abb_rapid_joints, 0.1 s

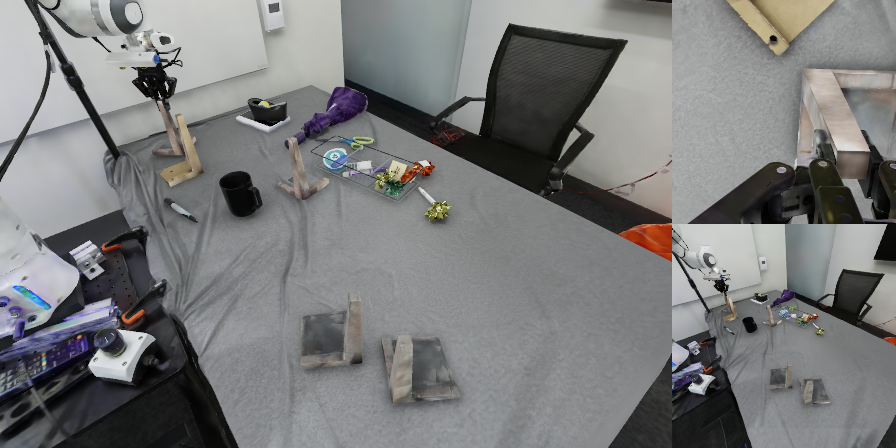R joints 39 29 11 -103 -5 130 2, 419 489 180, -5 -1 -100, -75 66 3, 19. Camera 263 -713 611, 40 62 -68, 81 -59 -6
MoveAbsJ [39.2,29.3,10.8,-102.9,-5.2,129.8,1.6], vmax, fine, tool0;
g_MoveTo 18.7;

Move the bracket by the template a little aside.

MoveAbsJ [39.2,31.0,10.7,-101.7,-5.6,132.4,1.2], vmax, fine, tool0;
g_MoveTo 0.4;
